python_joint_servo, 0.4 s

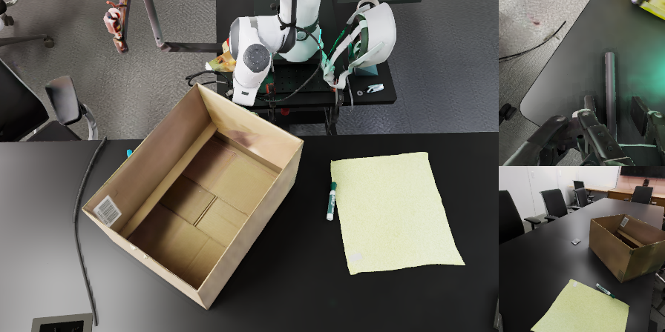R joints -12 15 -28 -165 -45 161 -30, 158 -197 66, -39 -16 -91, -56 82 10, 39. Camera 1000 -174 1149, -46 0 -89, 2 100 -1
arm.servo_j([-0.207, 0.270, -0.486, -2.878, -0.787, 2.801, -0.523])
arm.gripper.move(0.039)

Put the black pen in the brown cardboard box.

arm.gripper.move(0.000)
